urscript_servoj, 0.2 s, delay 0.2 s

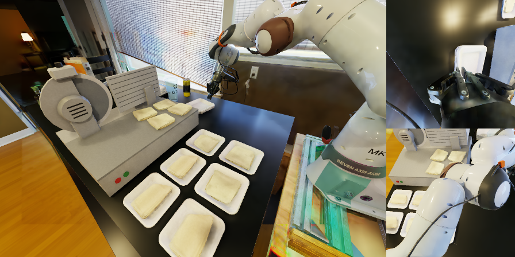R joints -22 61 -18 -62 44 105 -37, 666 -304 62, 11 46 -88, 20 86 47, 12. Camera 198 494 473, 50 -63 -59, -80 -60 -4
servoj([-0.3924, 1.0594, -0.3099, -1.0804, 0.7621, 1.8288, -0.6494])
rq_move(220)

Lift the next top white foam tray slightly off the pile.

servoj([-0.3854, 1.0948, -0.3034, -1.0532, 0.7672, 1.8457, -0.6405])
